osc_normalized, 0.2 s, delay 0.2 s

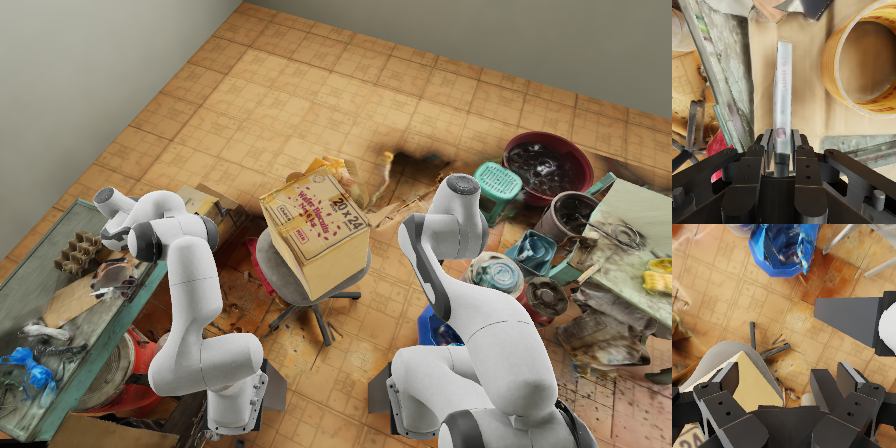R 322 -276 428, -4 -1 -100, -100 -3 4, 85. L 519 743 35, 0 -2 -100, 59 81 -1, 17. Camera -116 -4 1388, 48 -1 -88, 3 -100 2

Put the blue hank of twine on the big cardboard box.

[0.000, 0.000, 0.000, 0.000, 0.000, 0.000, -1.00, 0.000, 0.000, 0.000, -0.001, 0.004, 0.002, -0.06]
